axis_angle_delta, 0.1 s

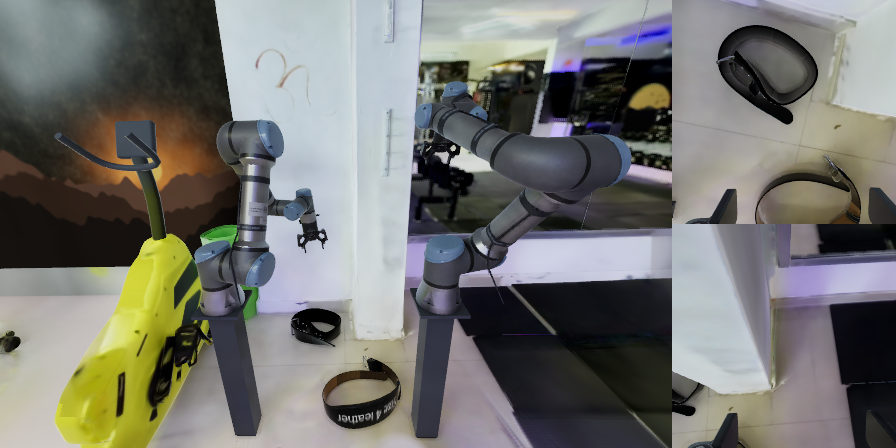R 372 -454 1079, 48 -2 -88, -3 -100 1, 87. L 447 101 645, 5 -10 -99, 26 -96 11, 88. Camera -843 -76 1275, 93 5 -35, 4 -100 -4

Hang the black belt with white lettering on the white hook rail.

left position: -6.4 -5.5 -7.5; rotation: 0.68 0.55 0.49 4.1
